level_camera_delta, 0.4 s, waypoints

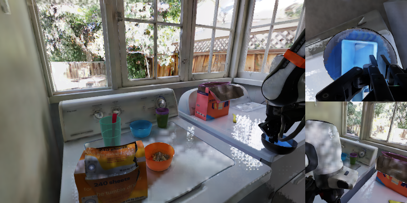R 499 331 541, 16 98 9, -98 17 -7, 13. Camera 396, 0 29 96, 100 1 0

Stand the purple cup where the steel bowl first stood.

R488455500500500500501
